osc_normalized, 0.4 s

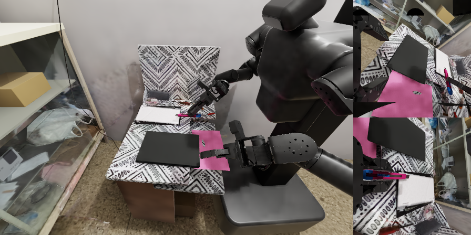R 332 -233 141, 67 2 -74, -7 -99 -8, 25. L 302 136 170, 61 -38 -70, -79 -36 -49, 108. Camera 457 555 734, -4 -78 -62, -100 5 0

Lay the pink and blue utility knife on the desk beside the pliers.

[-0.142, -0.282, -0.036, -0.009, -0.011, -0.144, 0.97, 0.050, -0.217, -0.107, 0.223, 0.045, -0.227, -1.00]
